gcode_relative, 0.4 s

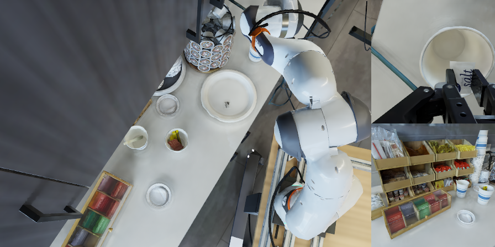R 279 -573 146, -1 0 -100, 100 9 -1, 23. Camera 393 120 1389, 6 -22 -97, -96 -27 0

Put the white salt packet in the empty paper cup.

G91 G1 X-2.0 Y5.0 Z-26.2 A0.0 B0.0 C0.0 S0.0
